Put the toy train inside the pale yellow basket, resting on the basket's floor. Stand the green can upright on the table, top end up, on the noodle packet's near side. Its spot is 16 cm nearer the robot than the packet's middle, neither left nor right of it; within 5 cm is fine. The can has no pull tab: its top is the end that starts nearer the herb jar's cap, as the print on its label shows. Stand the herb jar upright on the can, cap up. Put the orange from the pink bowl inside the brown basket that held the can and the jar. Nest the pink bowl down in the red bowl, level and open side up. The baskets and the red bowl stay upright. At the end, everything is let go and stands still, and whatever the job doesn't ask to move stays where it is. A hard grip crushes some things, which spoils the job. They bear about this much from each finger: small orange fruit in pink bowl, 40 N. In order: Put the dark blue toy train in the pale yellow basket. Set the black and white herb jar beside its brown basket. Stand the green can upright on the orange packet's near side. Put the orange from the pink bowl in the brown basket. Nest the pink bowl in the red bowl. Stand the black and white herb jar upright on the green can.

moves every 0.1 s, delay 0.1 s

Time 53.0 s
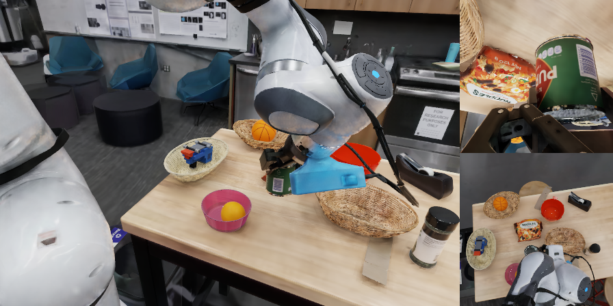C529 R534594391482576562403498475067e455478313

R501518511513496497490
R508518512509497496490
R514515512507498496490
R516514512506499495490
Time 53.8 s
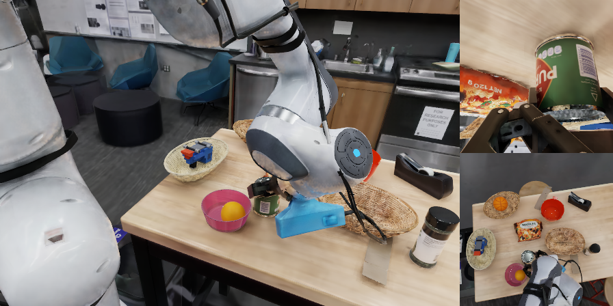C529 R530607391481570569404500473067e464479318

R518505509503499496490
R517507509502499496490
R515504508502498497490
R513502507501497498490
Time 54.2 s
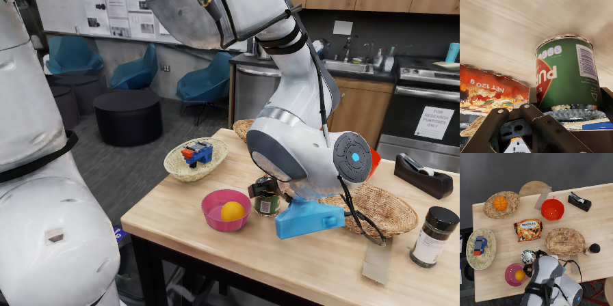C529 R530607392481569570404501473067e464479318

R513502507501497498490
R513502507501497498490
R513502507501497498521
R513502507501497498521
R513502507501497498521
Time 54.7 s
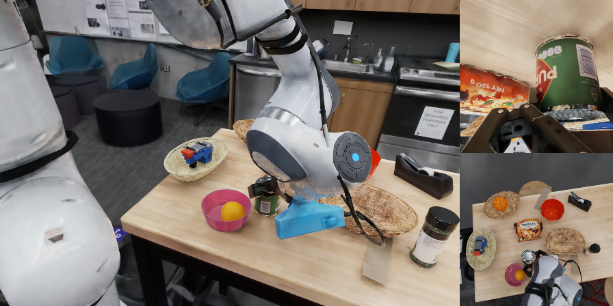C529 R531608392481569570404501473075e465479319

R512500506501498499513
R510498505
R506496503
R502495501
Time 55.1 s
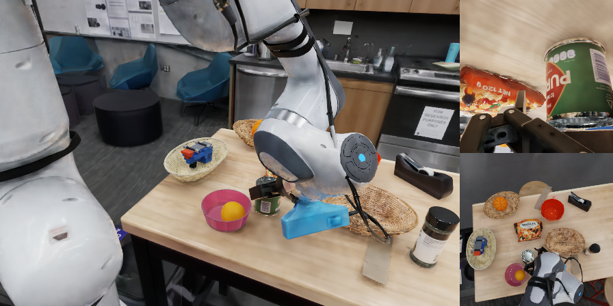C529 R534609393480569569404502471088e468480321

R500495500
R498496500
R498496500
R498497500
R498497499
R498497499
R498497499
R498498499
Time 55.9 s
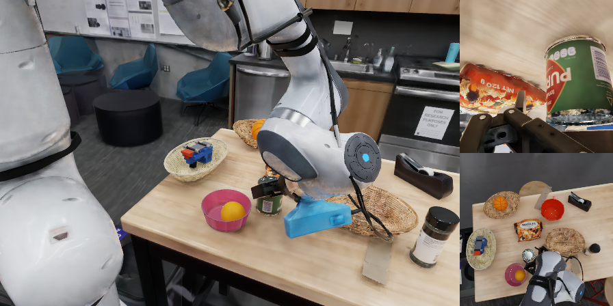C529 R534608394480569570404502471088e468480321

R498499499
R497500498
R497501498
R497501498
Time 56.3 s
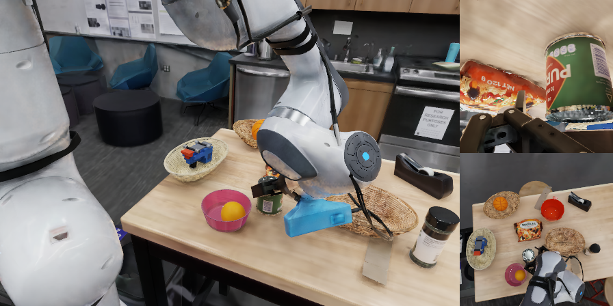C529 R534608394480569570404502471088e468480320

R499501499
hold
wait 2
R502494493
R503488487
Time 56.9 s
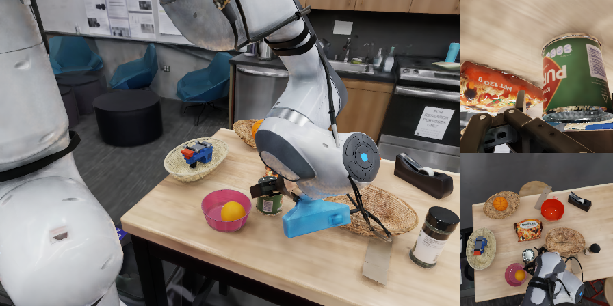C529 R533608393480569570404502471088e467479319

R505478477
R505469470
R497464468497497497481
R489463469492494494481
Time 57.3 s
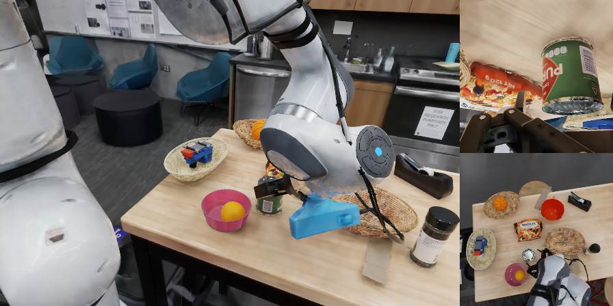C529 R536602385480570568405502470084e462479315

R478468479487490492485
R471473488484488490500
R468482495482488489500
R469490497481488488500
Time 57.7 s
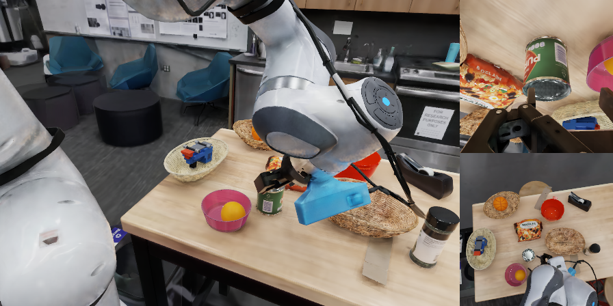C529 R529594380478581554409504458069e450478307

R472498496481488487500
R474503495481488486500
R476508495481488486500
R477510495481488486500
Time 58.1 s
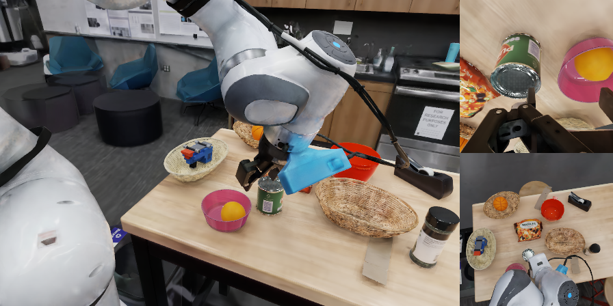C529 R520593378482592534417504445069e439479304

R479512495481488485500
R482513494482489485500
R489510496487492488500
R492509496489493489500
